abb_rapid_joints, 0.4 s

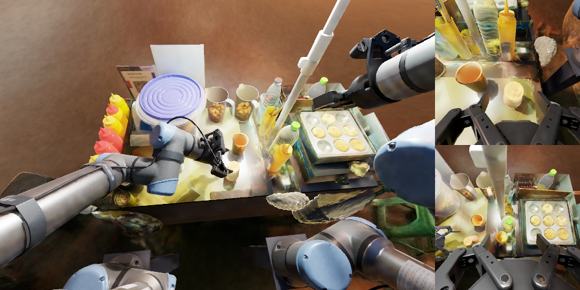R joints -72 -55 -113 -77 81 15, 377 -361 400, 45 -2 -89, 0 -100 2, 88. L joints -103 -94 -134 -28 47 68, 355 -101 134, 2 -70 -71, -100 -4 0, 88. Camera 73 -6 752, 50 -8 -86, -9 -100 3
T_ROB_R: MoveAbsJ [-71.8,-54.8,-113.0,-76.6,81.0,15.1], vmax, fine, tool0;
T_ROB_R: g_MoveTo 87.6;
T_ROB_L: MoveAbsJ [-102.7,-93.6,-133.9,-28.3,47.4,68.4], vmax, fine, tool0;
T_ROB_L: g_MoveTo 87.6;

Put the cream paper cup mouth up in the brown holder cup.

T_ROB_L: MoveAbsJ [-103.6,-97.3,-135.0,-24.3,46.6,70.4], vmax, fine, tool0;
